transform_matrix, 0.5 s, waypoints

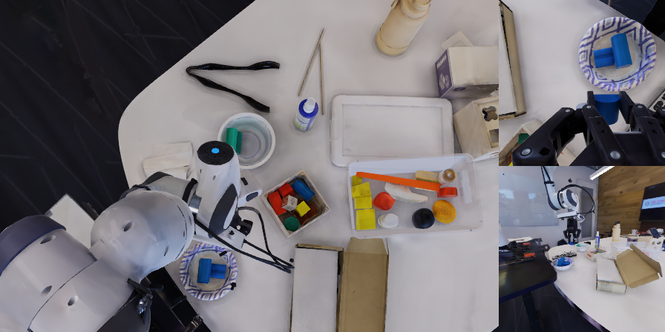R 404 3 152, -26 -33 -90, -56 82 -14, 34. Camera 404 -88 1428, 12 14 -98, 76 -64 0
matrix: -0.784 -0.562 -0.264 0.404 -0.472 0.816 -0.334 0.003 0.403 -0.137 -0.905 0.152; gripper: 0.034

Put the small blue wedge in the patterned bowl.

matrix: -0.238 -0.962 -0.131 0.317 -0.817 0.272 -0.508 -0.079 0.525 -0.013 -0.851 0.128; gripper: 0.000
